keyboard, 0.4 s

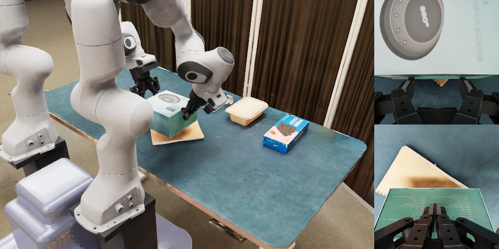R 0 685 1149, -37 87 32, -64 1 -77, 1. L -150 694 1276, 31 91 -26, -64 0 -77, 60. Camera 807, 0 53 85, 100 0 0

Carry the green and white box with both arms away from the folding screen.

R> a50 w31 x1 L> a49 w31 q1
